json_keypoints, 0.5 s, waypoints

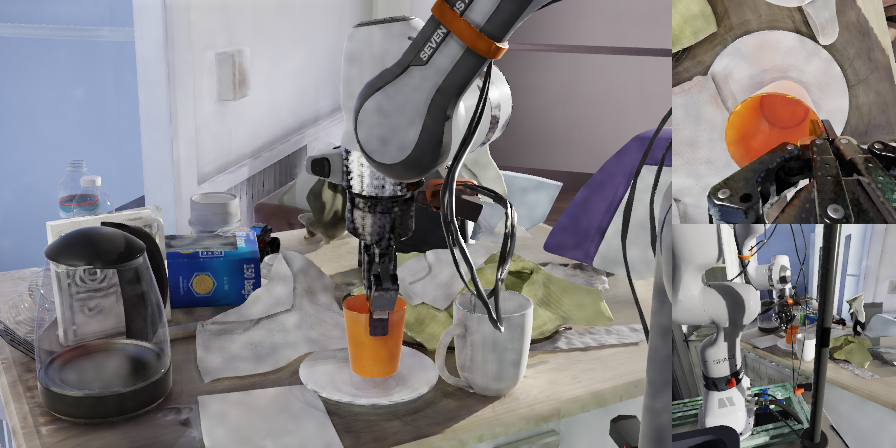R 298 -277 97, 1 -8 -100, -25 96 -7, 4. Camera 186 637 492, 17 -94 -29, -98 -17 0
{"arm": {"points": [297.1, -268.0, 216.5, 300.9, -288.4, 97.7, 294.9, -265.6, 95.9]}}

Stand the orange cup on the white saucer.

{"arm": {"points": [299.0, -270.6, 209.8, 304.8, -292.9, 91.6, 299.5, -273.7, 89.4]}}
